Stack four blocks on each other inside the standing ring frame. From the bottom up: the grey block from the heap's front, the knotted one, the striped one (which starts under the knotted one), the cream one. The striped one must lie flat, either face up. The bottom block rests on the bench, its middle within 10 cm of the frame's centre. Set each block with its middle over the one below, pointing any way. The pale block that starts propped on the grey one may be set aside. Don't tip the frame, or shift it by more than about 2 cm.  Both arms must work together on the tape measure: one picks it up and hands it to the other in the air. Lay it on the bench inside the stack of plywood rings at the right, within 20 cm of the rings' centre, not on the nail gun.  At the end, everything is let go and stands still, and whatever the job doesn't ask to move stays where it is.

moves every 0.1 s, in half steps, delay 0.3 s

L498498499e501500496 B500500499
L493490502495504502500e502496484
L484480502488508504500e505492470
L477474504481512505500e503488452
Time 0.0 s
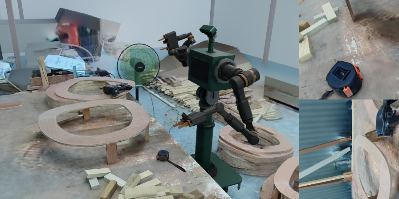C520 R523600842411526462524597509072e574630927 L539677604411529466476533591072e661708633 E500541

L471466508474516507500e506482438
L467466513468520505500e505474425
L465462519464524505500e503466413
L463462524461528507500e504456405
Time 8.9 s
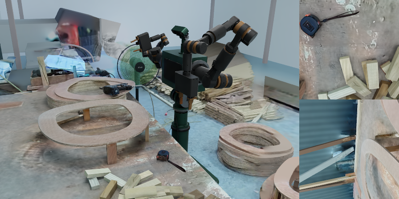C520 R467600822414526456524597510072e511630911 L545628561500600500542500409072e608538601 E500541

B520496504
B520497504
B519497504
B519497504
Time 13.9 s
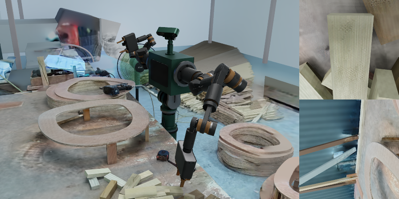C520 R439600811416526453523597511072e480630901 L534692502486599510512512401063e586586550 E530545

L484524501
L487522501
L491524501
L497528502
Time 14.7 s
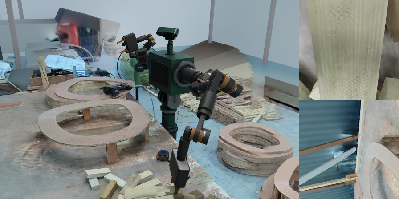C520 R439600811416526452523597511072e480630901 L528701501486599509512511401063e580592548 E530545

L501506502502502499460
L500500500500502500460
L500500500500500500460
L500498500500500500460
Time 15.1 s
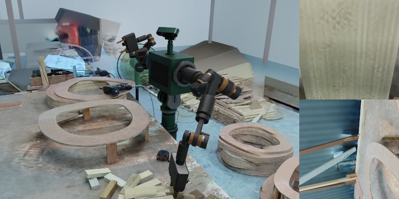C520 R439600811416526452523597511072e480630901 L528706502486599510512511401058e579595547 E530545

L500500500500500500460
L500500500500500500460
L500500500500500500460
L500484507
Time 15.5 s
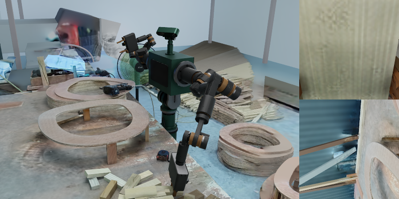C520 R439600811416526452523597511072e480630901 L528706502486598510512512401041e579595547 E530545

L500468512
L497452507
L498444504
L508434516494502494490
L520426530491502487490
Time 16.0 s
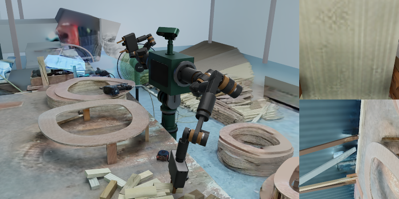C520 R439600811416526453523597511072e480630901 L527702503485598510512512401041e580591549 E530545

L528424544488504482490
L535432551484506479490
L520460530490502488490
L504486507
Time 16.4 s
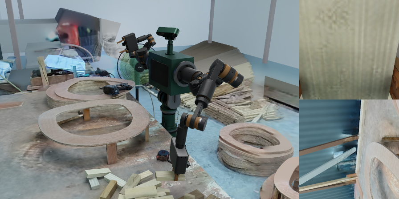C520 R439600811416526453523597511072e480630901 L531689509493600507511507401041e581579553 E530545

L500498500
hold
hold
L507520503e507510493
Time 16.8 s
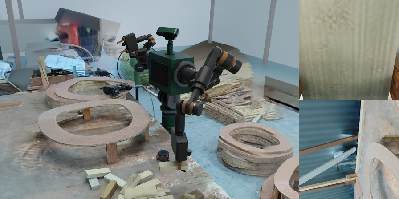C520 R439600811416526453523597511072e480630901 L534681514500600501510501401041e581568559 E530545

L522564512501498497490e521534477
L533610529e533562462
L528628544e538576459
L515614550501502502490e532572465
L503576538500502504490e522550479
L500530519e509522492
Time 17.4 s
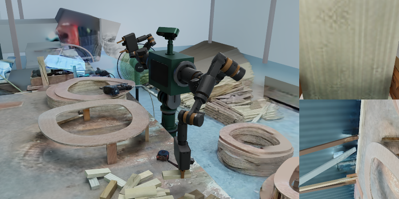C520 R439600811416526453523597511072e480630901 L539697517502600500511500401041e584576555 E530545

L499506506
hold
hold
hold
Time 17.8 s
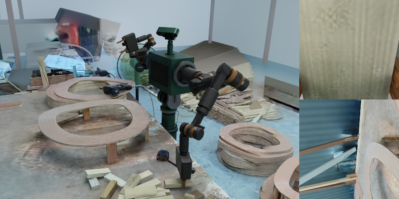C520 R439600811416526453523597511072e480630901 L541711524501600501510501401041e589585550 E530545

hold
L500506500
L497514499
L500514500
L501512502
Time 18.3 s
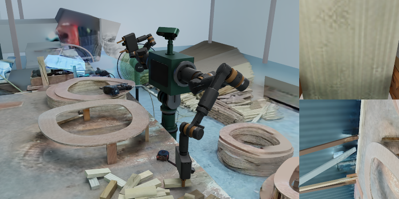C520 R439600811416526453523597511072e480630901 L540711524500600501510501401041e589585550 E530545

L500506500502500499519
L500502500502500499519
L500500500500500500516
L500500500500500500505
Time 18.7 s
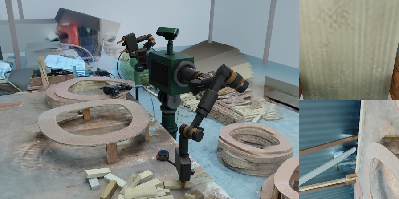C520 R439600811416526453523597511072e480630901 L540713523500600501510500401042e588587550 E530545

hold
hold
hold
L500468500500500500511
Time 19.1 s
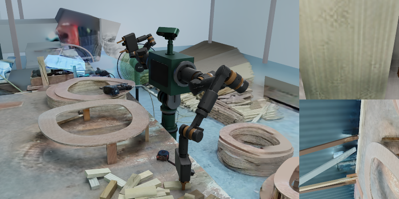C520 R439600811416526453523597511072e480630901 L540714523501600501510500401059e588587550 E530545

L500436500500500500511
L498426497498486501500
L498430497498470501500
L498460497500480500500
L498488497
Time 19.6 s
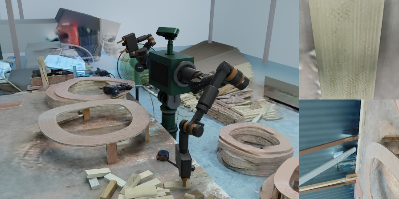C520 R439600811416526453523597511072e480630901 L540706523501600501512501401070e589583552 E530545

hold
hold
hold
L510498489500494500500e500498500
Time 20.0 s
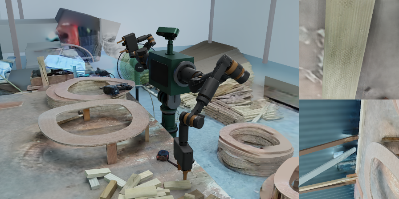C520 R439600811416526453523597511072e480630901 L539698523500600500523500403070e589577554 E530545

L529496457500478500500e500498500
L552492426501462497500e496500498
L560482409499456498500e494500499
L558478413498460501500e496500498
L540484441498474501500e499500498
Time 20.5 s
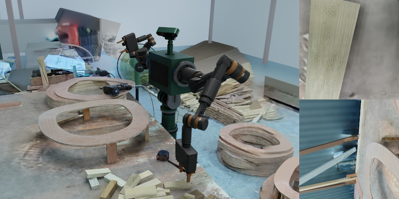C520 R439600811416526453523597511072e480630901 L544698517501600501534501406070e589577554 E530545

L516494477498490501500e500500500
L502498496
hold
hold
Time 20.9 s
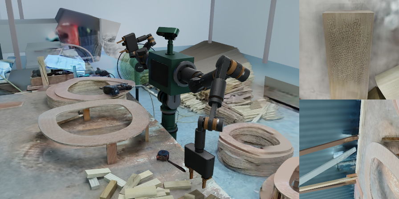C520 R439600811416526453523597511072e480630901 L554695502500600500556500417070e589577554 E530545

hold
L494510494
L486518490
L485522491
L486524490
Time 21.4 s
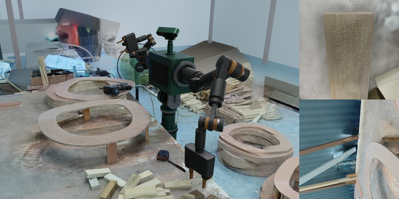C520 R439600811416526453523597511072e480630901 L554695502500600501556500417070e588577554 E530545

L486524490
L491516494
L491516494
L487520491
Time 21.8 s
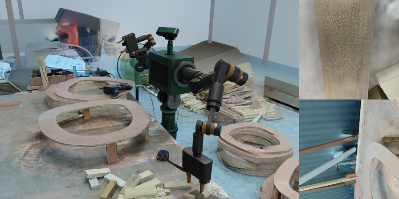C520 R439600811416526452523597511072e480630901 L551699499500600500555500417070e586581552 E530545

L487524491
L486522490
L486522490
L491516494
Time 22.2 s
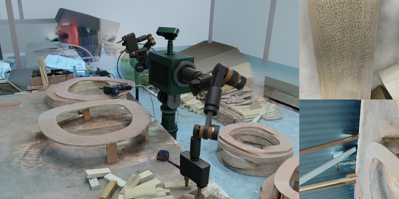C520 R439600811416526452523597511072e480630901 L548702498500600500555500417070e584585550 E530545

L499520498
L500526500
L501530502
L501530502
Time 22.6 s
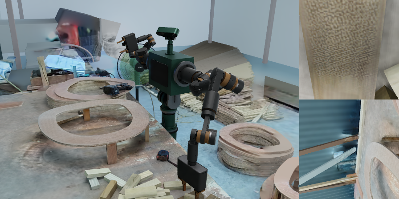C520 R439600811416526452523597511072e480630901 L546706496500600500556500417070e581589549 E530545

L502530499
L502518499
L501506502501500497460
L500500500499500498460
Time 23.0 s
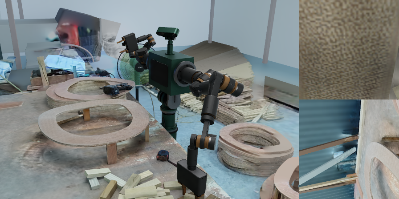C520 R439600811416526452523597511072e480630901 L546712496500600500556500417070e581593548 E530545

L500500500500500500460
L500498500500498500460
L500500500500500500460
L500500500500500500460
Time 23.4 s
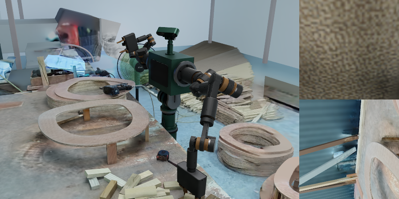C520 R439600811416526452523597511072e480630901 L546714496501600500556500417050e580595547 E530545

L500500500500500500460
L498468504
L494438506
L472420527499506503490
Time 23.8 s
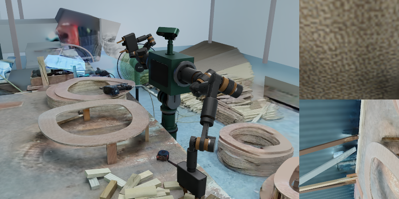C520 R439600811416526452523597511072e480630901 L546714496501600500556500417049e580594548 E530545

L455418553498512501490
L445422566498516501490
L443430570500518500490
L442432573500518500490
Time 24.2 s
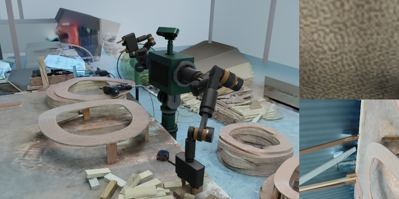C520 R439600811416526452523597511072e480630901 L544704499501600501555500416049e581587550 E530545

L443434575498516501490
L443434575498516501490
L441434574500518500490
L441434574500518500490
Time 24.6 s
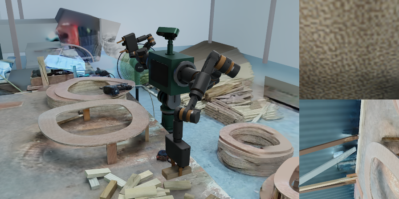C520 R439600811416526452523597511072e480630901 L532689514501600501544501410050e577572557 E530545

L443436575500518500490
L468462542500510500490
L492490510
hold
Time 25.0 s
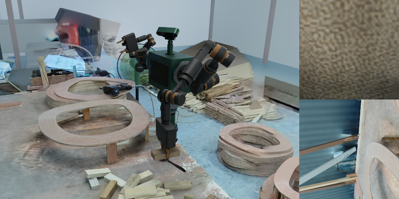C520 R439600811416526452523597511072e480630901 L519674532501600501531500405050e573561566 E530545

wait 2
L492494498497500499490e492496505
L467478497493500500490e473488517
L433458500486500500490e446480535
L398444511483502499490e421476551
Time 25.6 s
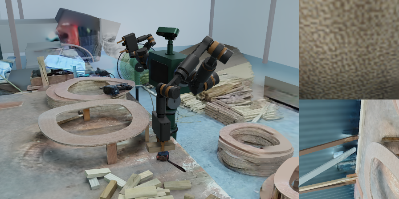C520 R439600811416526453523597511072e480630901 L515670536500600501528501404050e571557570 E530545

L366444539482506502490e397480566
L337454575482510502490e381488581
L320470620487516501490e368502591
L313498669494522502490e365518600
